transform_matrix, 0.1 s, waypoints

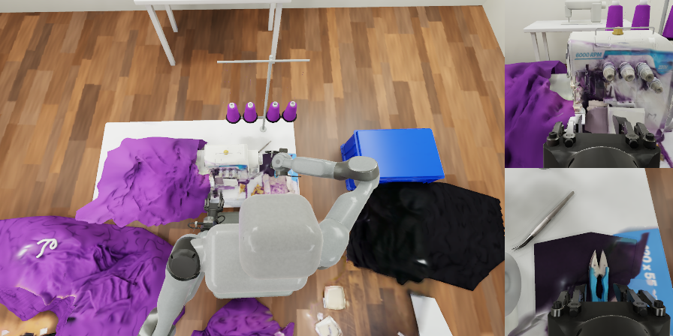R 465 -156 27, 27 -3 -96, -12 -99 0, 43. L 298 183 147, 90 -5 -43, -5 -100 0, 49. Camera 11 18 1403, 31 -2 -95, -3 -100 1
right matrix: 0.957 -0.118 0.267 0.465 -0.115 -0.993 -0.028 -0.156 0.268 -0.004 -0.963 0.027; gripper: 0.043
left matrix: 0.429 -0.054 0.902 0.298 -0.027 -0.999 -0.047 0.183 0.903 -0.004 -0.430 0.147; gripper: 0.049

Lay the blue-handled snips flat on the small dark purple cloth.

right matrix: 0.958 -0.126 0.259 0.466 -0.122 -0.992 -0.032 -0.156 0.261 -0.001 -0.965 0.019; gripper: 0.000
left matrix: 0.425 -0.055 0.904 0.298 -0.025 -0.999 -0.049 0.183 0.905 -0.001 -0.426 0.147; gripper: 0.050
